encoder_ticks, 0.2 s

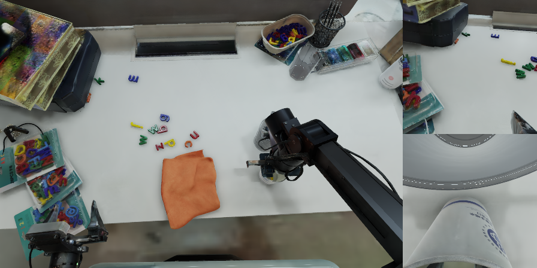R joints 19 103 79 -65 0 20, 314 -198 64, 0 0 -100, -3 -100 0, 25. L joints 3 3 1 -8 -1 -1, 241 306 117, 98 3 -20, 3 -100 3, 88. Camera 158 11 755, 37 -3 -93, -6 -100 0
2260,3215,2948,1309,2048,2271,25,2082,2086,2059,1961,2038,2038,88

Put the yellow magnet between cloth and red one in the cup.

2263,3205,3013,1235,2049,2273,24,2082,2086,2059,1961,2038,2038,88
